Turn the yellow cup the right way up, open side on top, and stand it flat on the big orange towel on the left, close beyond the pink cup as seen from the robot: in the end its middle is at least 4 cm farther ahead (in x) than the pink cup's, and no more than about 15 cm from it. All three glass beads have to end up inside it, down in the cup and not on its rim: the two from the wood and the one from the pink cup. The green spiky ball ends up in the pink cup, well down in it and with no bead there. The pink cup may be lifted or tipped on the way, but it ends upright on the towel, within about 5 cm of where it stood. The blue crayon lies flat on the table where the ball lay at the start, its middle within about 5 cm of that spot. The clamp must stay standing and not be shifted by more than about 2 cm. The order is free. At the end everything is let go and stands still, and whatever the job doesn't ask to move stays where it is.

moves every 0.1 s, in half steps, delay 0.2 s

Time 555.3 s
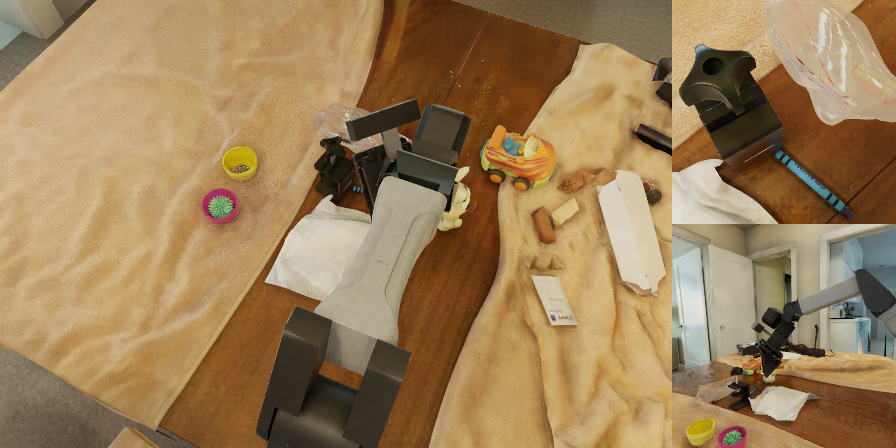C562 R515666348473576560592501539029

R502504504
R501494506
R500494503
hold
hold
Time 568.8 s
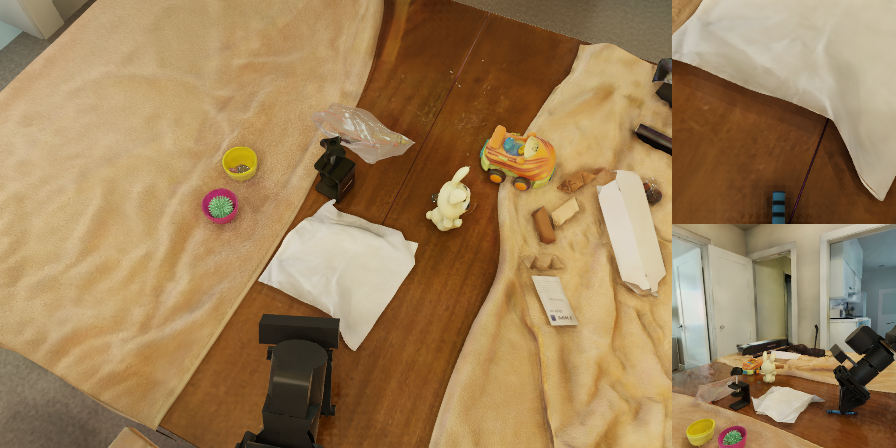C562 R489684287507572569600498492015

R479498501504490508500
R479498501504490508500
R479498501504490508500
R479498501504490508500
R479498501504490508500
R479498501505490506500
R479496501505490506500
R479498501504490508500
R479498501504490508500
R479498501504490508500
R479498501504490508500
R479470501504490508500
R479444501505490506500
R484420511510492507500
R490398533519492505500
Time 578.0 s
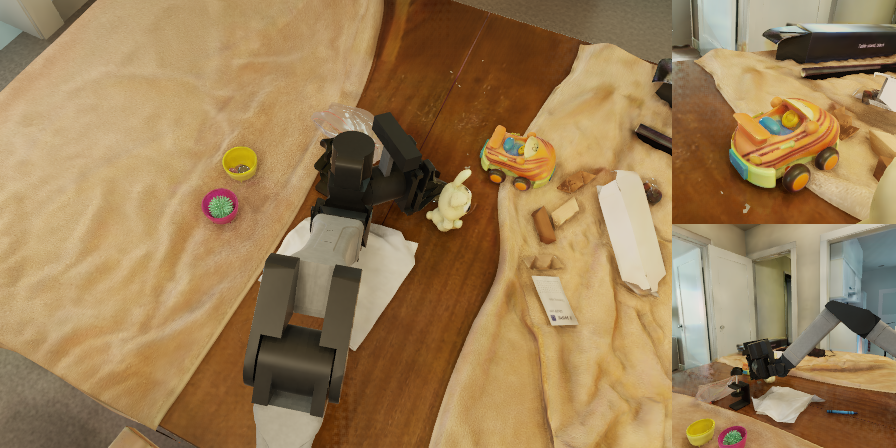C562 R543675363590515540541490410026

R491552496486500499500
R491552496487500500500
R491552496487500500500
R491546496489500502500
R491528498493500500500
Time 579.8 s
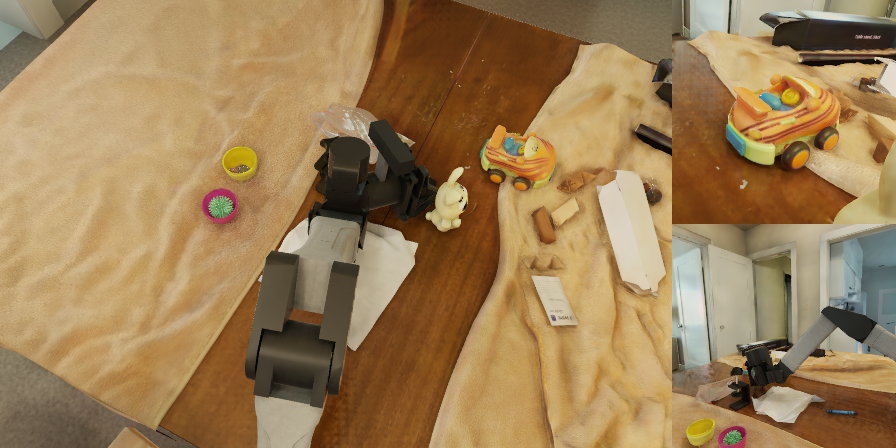C562 R543680363591516537540485409026

R495520496
R495518496
R497510498
hold
hold
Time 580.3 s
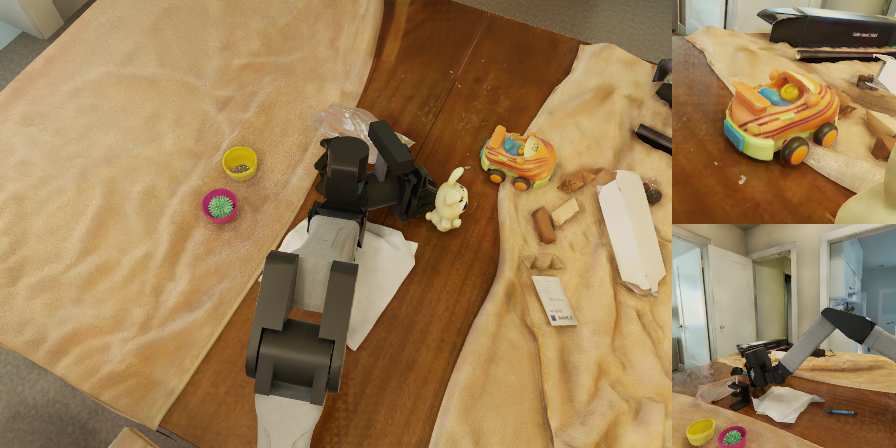C562 R542681362592517536539484409026

hold
R500500500
R500502500
R500506500
R500508500503500500500
R500512500
R500516500
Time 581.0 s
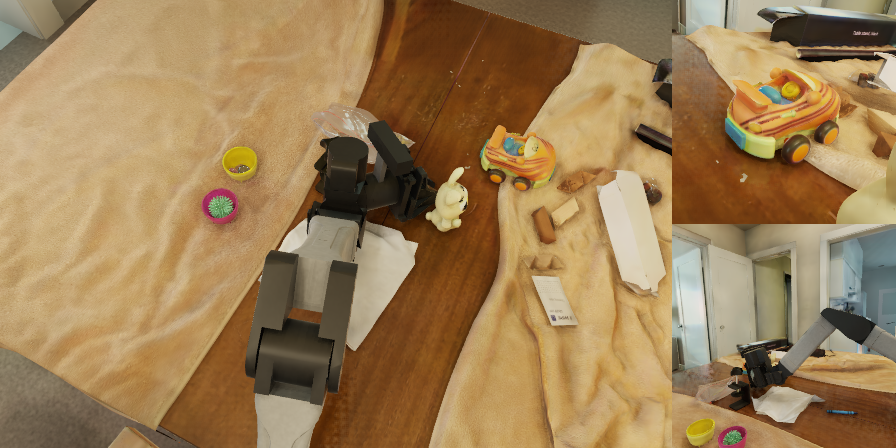C562 R542682362592517536539484409026

R500518497497500500500
R500518497
R500512497
R500510497
R500508497
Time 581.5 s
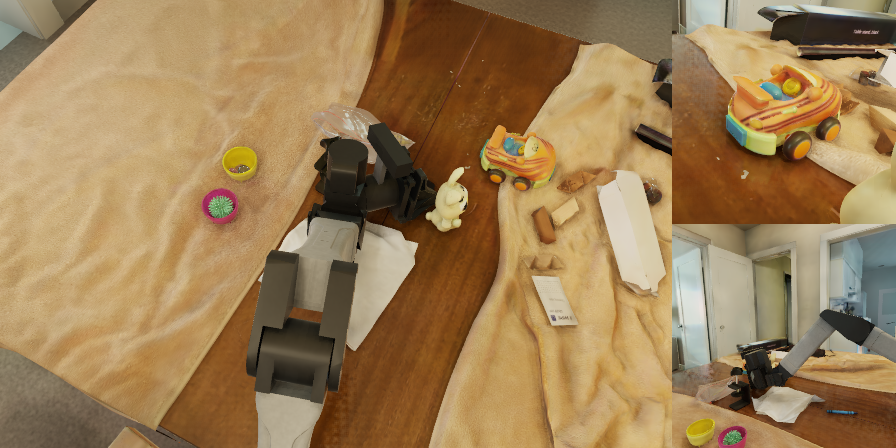C562 R542683362592517536539485409026

R500510497
R500508497
R500508497
R500508497
R500508497
R500508497
R500506497
R500504497
R500506497
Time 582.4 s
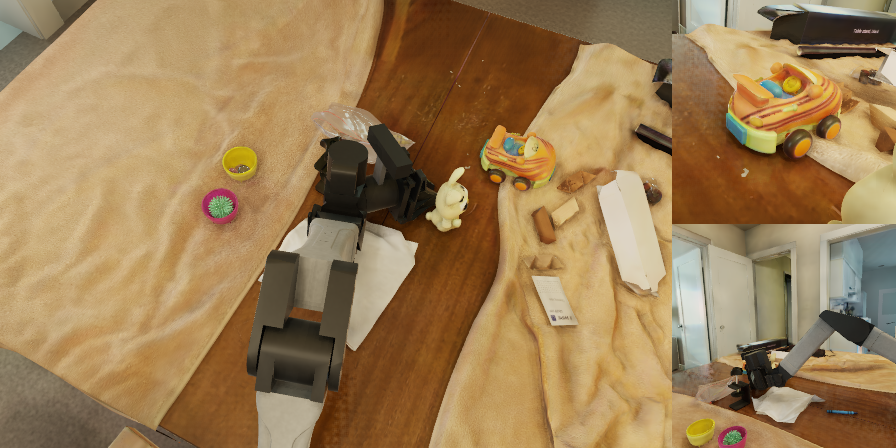C562 R542683362592517536539485409026

R500506497
R500504497
R500504497
R500504497
R500504497
R500504497
R500504497
R500504497
R500504497
R500504497
hold
R500504497
hold
R498504499497500500495
R498504499497500500495
R501502498497500500495
R502502497497500500495
R503502500497500500495
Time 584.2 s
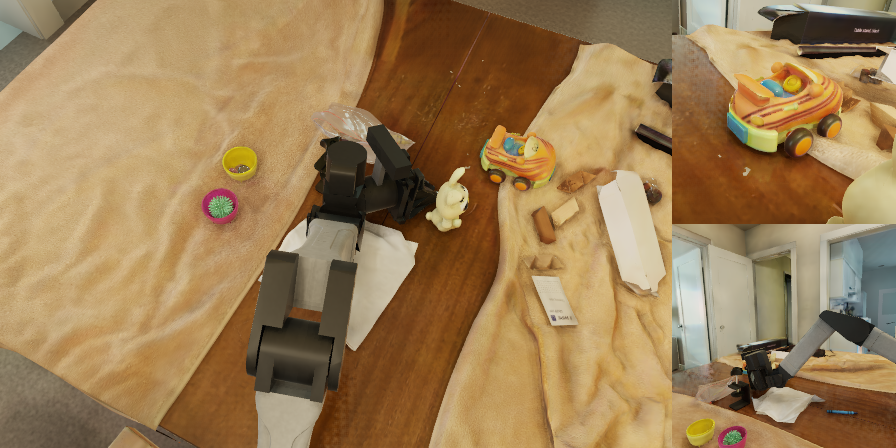C562 R542683362592516536539486409019

R503502500497500500495
R503502500497500500495
R503500500497500500495
R504500498497500500507
hold
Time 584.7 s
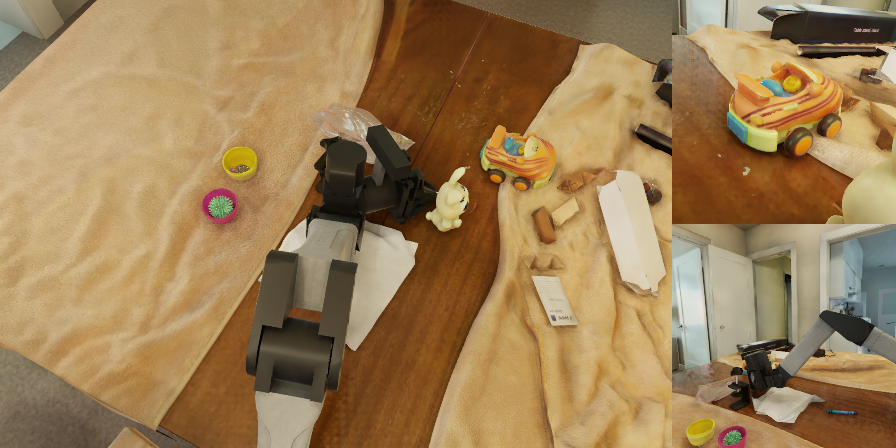C562 R542684363592516536539486409015

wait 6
R504482505500498500500
R504462511506496499500
R505436524509488502500
R502414534513482502500
R496380548520474503500
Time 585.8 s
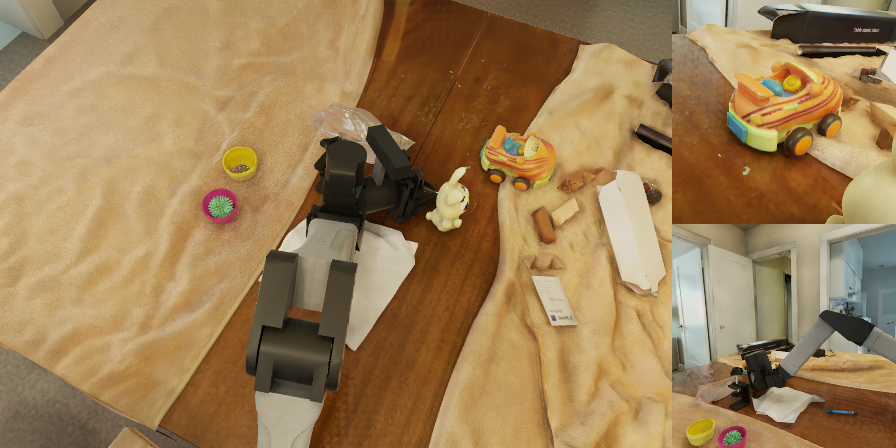C562 R542684362592517536539485409015

R494346558529468505500
R497350553530474503500
R505360544532484501500
R501352538530480503500
R491338541528474506500
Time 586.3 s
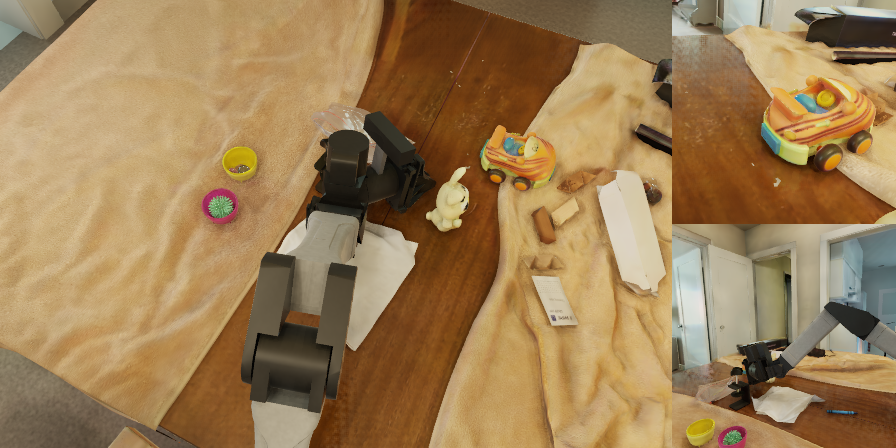C562 R539679366586522547550486415015

R495340539529478505500
R501348536533486503500
R489344532529482505500
R477338527523474510500
R483338529527478508500
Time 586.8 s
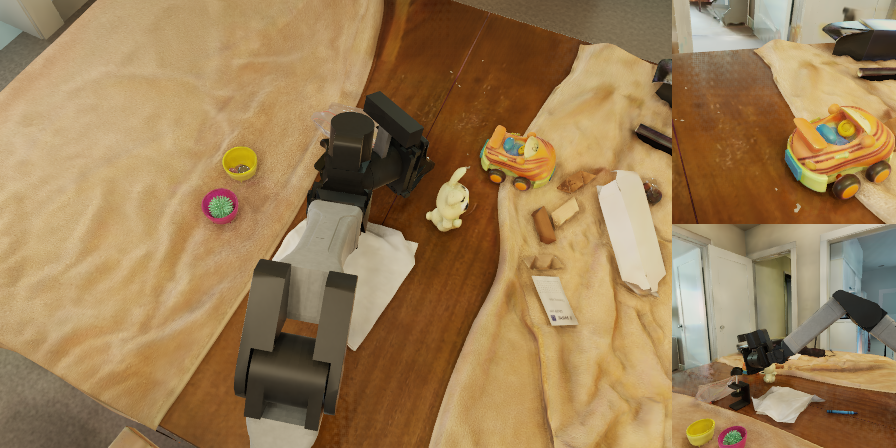C562 R537670369579526556560489420015

R492338534536484502500
R503356532536492499500
R476360525526482505500
R449348521519470512500
R456342525526474509500
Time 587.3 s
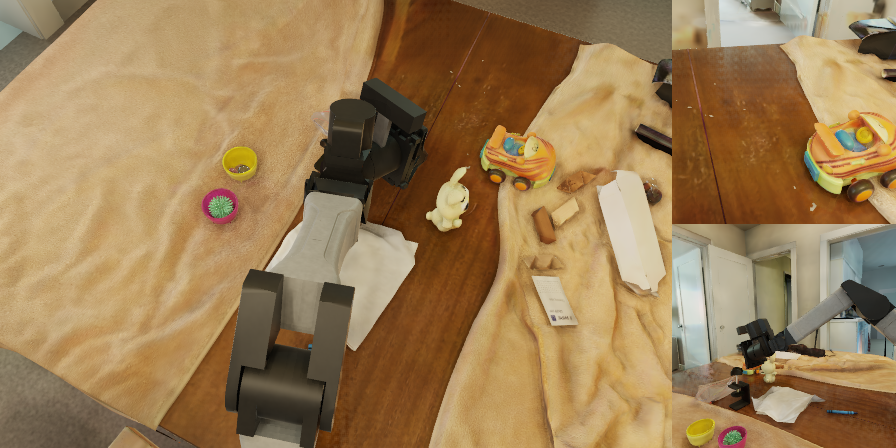C562 R533664369572532562567490427015

R476338532536482505500
R487356533536490499500
R465368523526484502500
R439364517519476505500
R444360520523478503500
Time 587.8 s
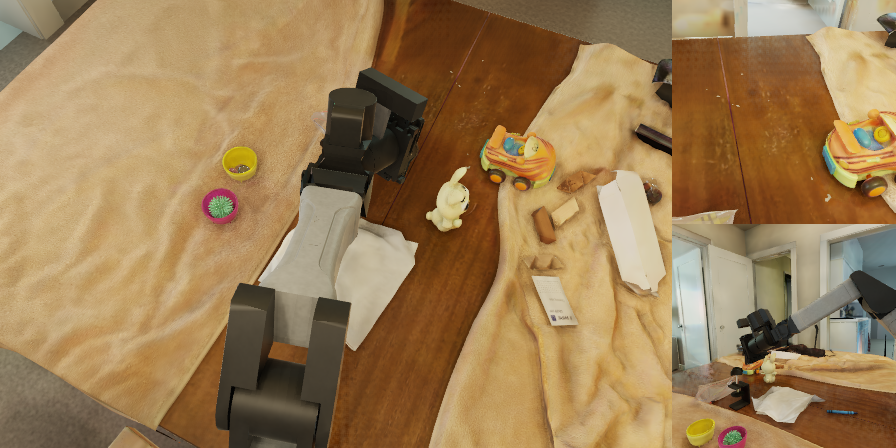C562 R528659368564539567574492433015

R461354528530482500500
R459358521527482501500
R443366512519476502500
R451368515520480500500
R434356518522474501500
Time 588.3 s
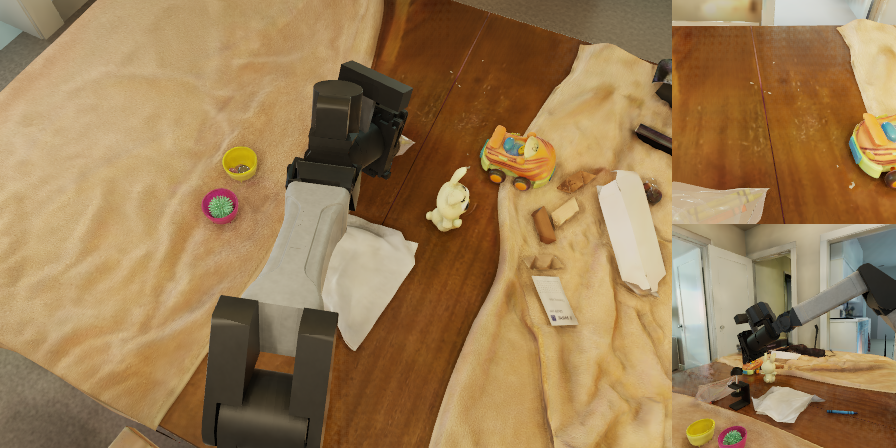C562 R521656367556543570580493440015

R454362518524480501500
R447356517522478501500
R463360519526482499500
R473362522528486499500
R453366522527482501500
